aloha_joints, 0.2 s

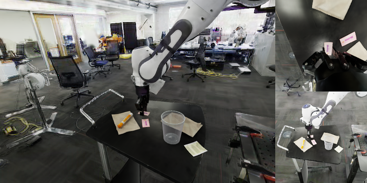R joints -10 41 4 -102 -5 142 -4, 649 -70 12, -2 0 -100, 0 100 0, 33. Camera 370 540 443, 41 -81 -42, -90 -43 -5
[-0.171, 0.710, 0.066, -1.774, -0.079, 2.483, -0.077, 0.40]

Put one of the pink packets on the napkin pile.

[-0.170, 0.712, 0.063, -1.785, -0.082, 2.504, -0.075, 0.00]
